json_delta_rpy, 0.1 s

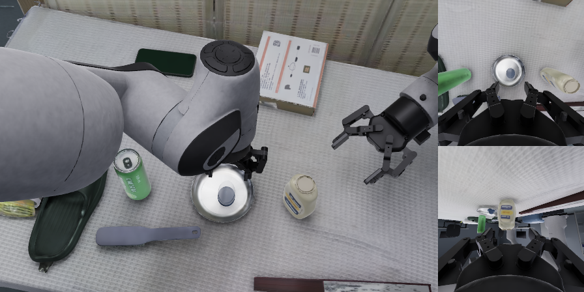R 531 -216 129, -69 59 -42, -66 -75 1, 85. L 450 9 131, 0 -2 -100, 14 -99 2, 60. Camera 106 -64 867, 47 13 -87, 26 -97 0

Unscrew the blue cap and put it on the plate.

{"left": {"position": {"x": 0.3, "y": -0.1, "z": 0.5}}}
